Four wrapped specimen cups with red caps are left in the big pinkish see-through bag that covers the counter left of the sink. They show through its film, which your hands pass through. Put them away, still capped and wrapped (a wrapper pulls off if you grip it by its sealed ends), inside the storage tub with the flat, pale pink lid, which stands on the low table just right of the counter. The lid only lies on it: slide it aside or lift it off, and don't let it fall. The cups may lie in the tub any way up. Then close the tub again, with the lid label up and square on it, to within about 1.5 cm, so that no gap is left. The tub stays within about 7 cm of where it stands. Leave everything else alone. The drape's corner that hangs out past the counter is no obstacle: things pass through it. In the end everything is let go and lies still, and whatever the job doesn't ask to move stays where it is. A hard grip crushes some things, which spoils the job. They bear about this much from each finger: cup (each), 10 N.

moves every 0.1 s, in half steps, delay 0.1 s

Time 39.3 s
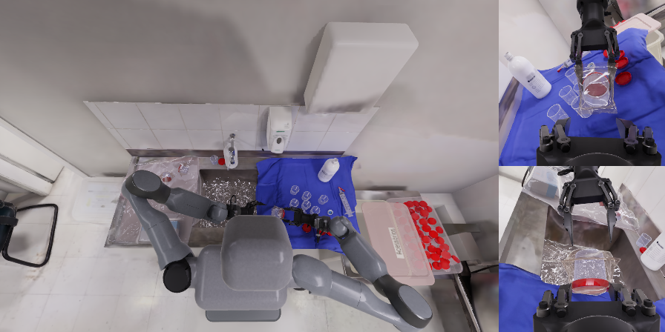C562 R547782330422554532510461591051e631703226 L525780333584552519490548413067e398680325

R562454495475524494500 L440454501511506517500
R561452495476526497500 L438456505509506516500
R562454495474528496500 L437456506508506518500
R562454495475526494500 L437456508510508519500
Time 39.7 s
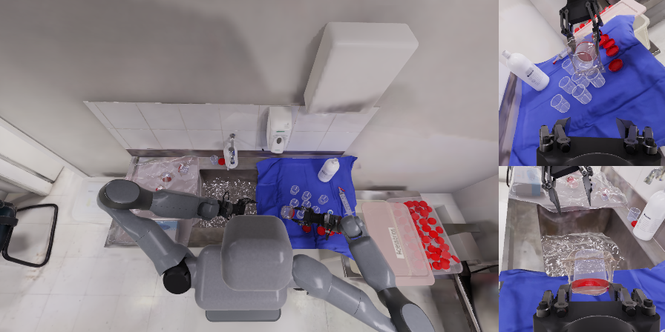C562 R559773328430563533526480594051e626700216 L512771334577561518479551417067e389667310

R564454496477526495500 L439456509511508517500
R566454498479528495500 L438456511511506517500
R564454496479530495500 L439456509510508519500
R564454496479530495500 L439456509510508519500
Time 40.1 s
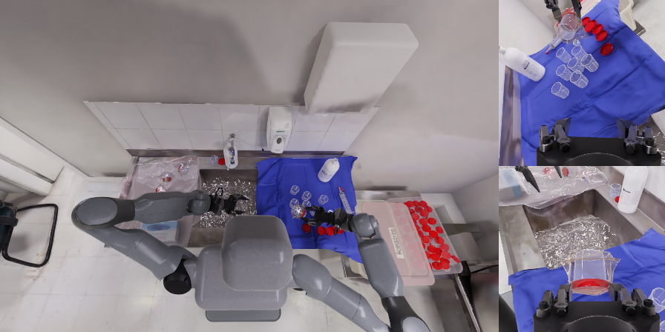C562 R571765327438571533544497590051e623698211 L499763335569570518467553422067e382659292

R560458497481528494500 L442456512509506514500
R558460499483528494500 L446460513508506512500
R550464497488520497500 L450464513506504510500
R548466496494514499500e480444496 L454466512504502509500
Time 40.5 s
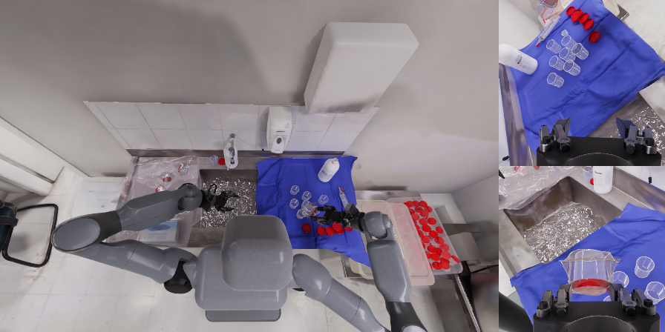C562 R582757326446578533560508579051e620694208 L487755336562576518457553427067e378657278

R531480499496508499500e484450498 L474480508
R519498498497504495500 L492492507
R504500501
hold
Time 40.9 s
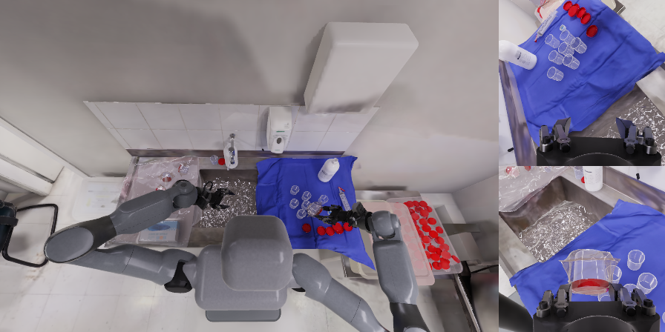C562 R586753325448579533564510576051e618688208 L482751338560578519455552427067e376657273

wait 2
L497502505e500502500
L485510523505500503500e503498505
L469522548509498506500e507496514
L450536569510496510500e514492521
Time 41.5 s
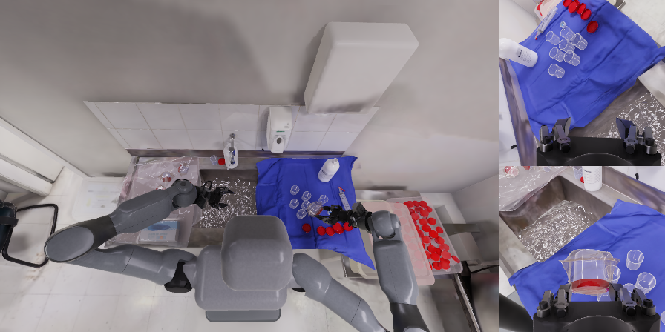C562 R586753325449579534564509576051e618688208 L480752341559578521454554429067e376657273

L432548583513496513500e516490528
L414558593515498518500e521488535
L393570595515500524500e524488540
L375578593514502528500e527490545
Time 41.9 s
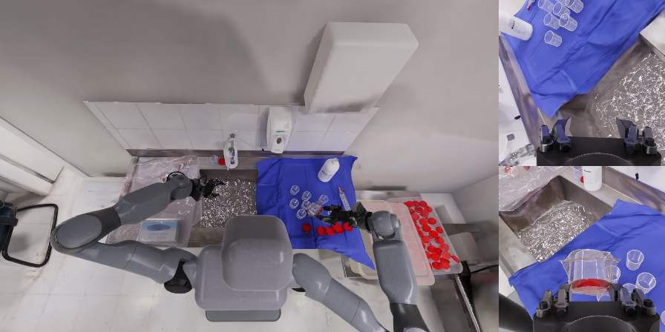C562 R586753325449579534564509576051e618688208 L465762359550581530448556436067e380655279

L359584581511506531500e528490547
L345588570511510535500e532492550
L334588553508516539500e531496552
L329586534501520541500e533500553
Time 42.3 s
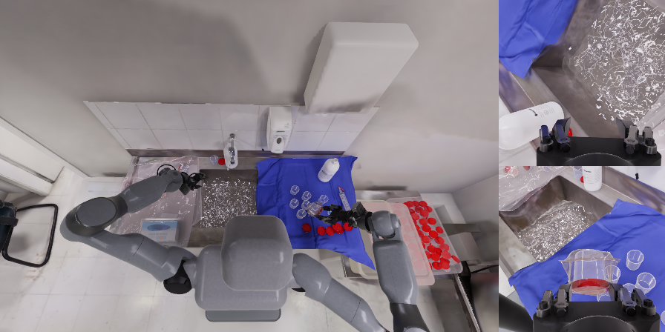C562 R586753325449579534564509576051e618688208 L436778375533587536431548446067e385653288

L324578518497520542500e533502553
L327566504493522541500e534504551
L332556489489524539500e532506548
L342544481486524536500e531508546
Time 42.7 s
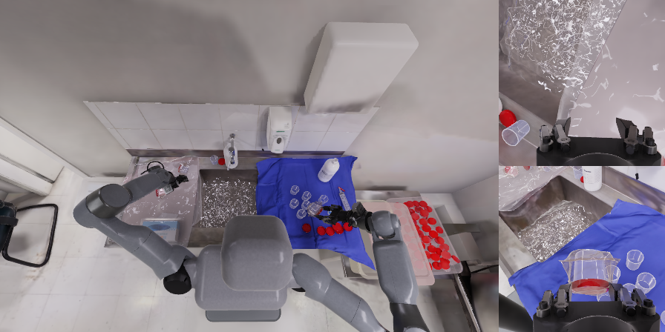C562 R586753325449579534564509576051e618688208 L401793378511595530411523460067e392653299

L356532474484520533500e528510541
L376520476485518529500e525508534
L398512477487516524500e520508529
L426506482488512518500e516508522
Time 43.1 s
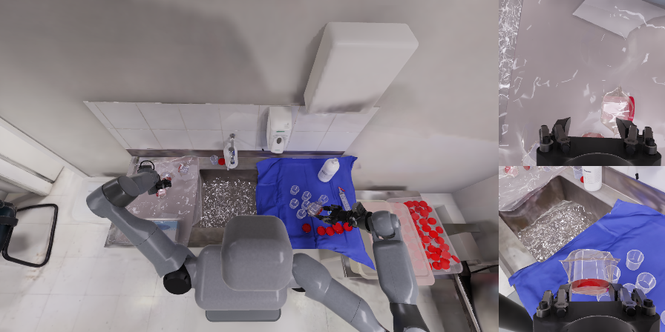C562 R586753325449579534564509576051e618688208 L374799373493598519404499473067e397655306

L457502488492506510500e510504512
L484502497e505502507
L498502500
hold
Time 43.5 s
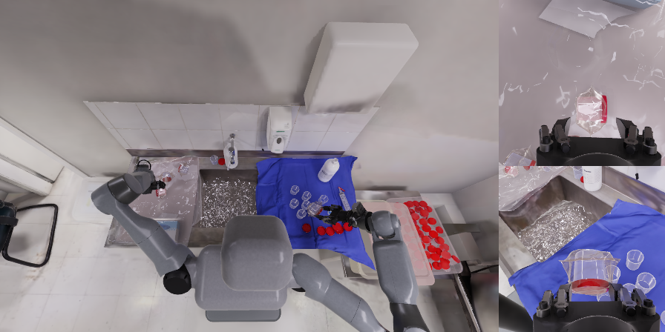C562 R586753325449579534564509576051e618688208 L366799371488598515403491477067e398656308

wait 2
R503502503502502502500e500502500
R515502518503510505500e502504500
R533504536506520512500e504510501
R553508549507530514500e506514501
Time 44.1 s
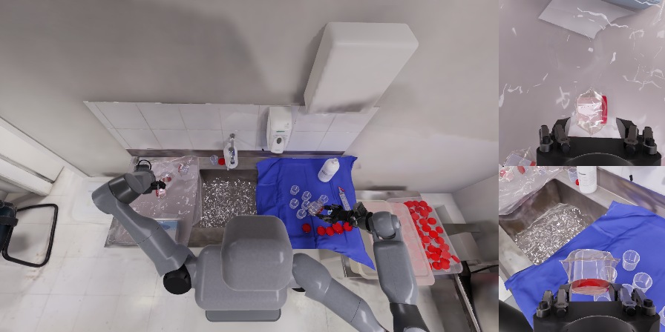C562 R589754328449577538568509573051e618688208 L366799371487598515403491477067e399656309

R575518558508540518500e506518501
R597528561508548520500e508522502
R623544556504556519500e510526502
R642562544502562519500e509528504
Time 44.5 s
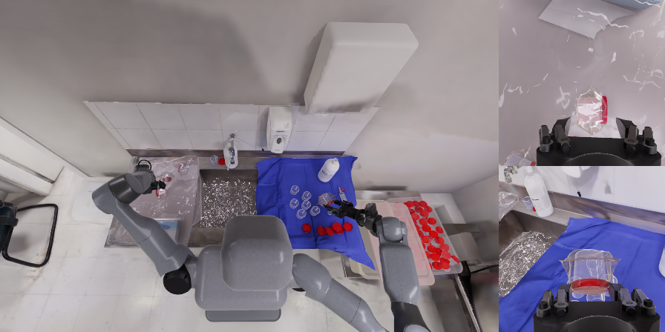C562 R606758340455569557586515550051e619692208 L366799371488598515403491477067e399656309

R660584525498566518500e509528504
R675606498492570519500e511530507
R679626470486572517500e511530507
R676644439480570514500e511530507
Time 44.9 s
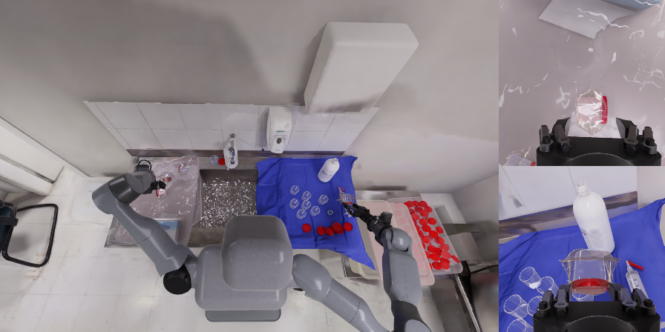C562 R641776343480567572596527502051e621697208 L366799371488598515403491477067e399656309

R662656409475568511500e508530508
R645658383471566510500e509528506
R621654363470560508500e508526508
R598642354470554508500e507524508
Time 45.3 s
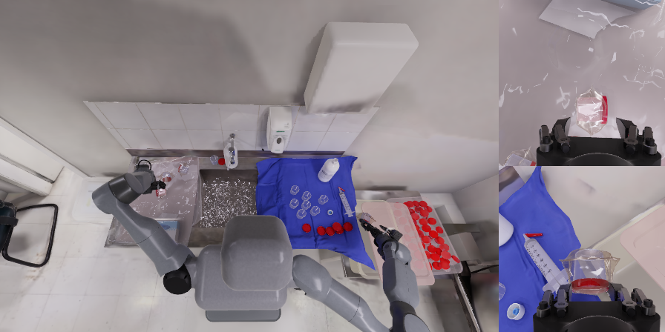C562 R674807323509579561583529451051e622702209 L366799371488598515403491477067e399656309

R576626353470548506500e507522508
R555604363470540504500e507518508
R536582385476532505500e505514507
R523556415483522504500e505512505
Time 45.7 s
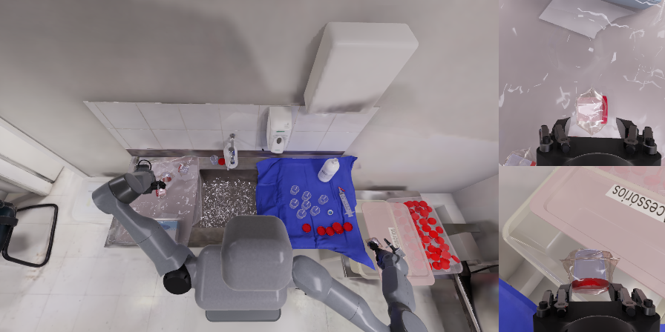C562 R689830294522590538561517422051e623706210 L366799371488598515403491477067e399656309

R513532450489512502500e503508505
R504514482496506501500e502504502
R500504500
hold
